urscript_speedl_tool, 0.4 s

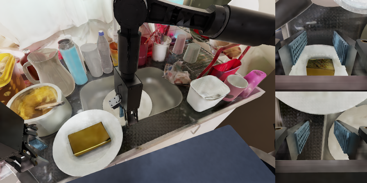R -32 421 244, -6 100 -4, -46 1 89, 42. L -270 419 121, 9 100 -1, -46 5 89, 44. Base. Head -19 47. Camera 573, 2 74 67, 100 -3 0

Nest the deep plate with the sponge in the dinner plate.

speedl(in_tool([-0.002, 0.000, 0.047, 0.00, 0.00, 0.00]), a=5) # right
rq_move(124) # right
speedl(in_tool([0.002, 0.001, 0.050, 0.00, 0.00, 0.01]), a=5) # left
rq_move(123) # left
set_base([0.000, 0.000, 0.000])
set_head([0.00, 0.00])
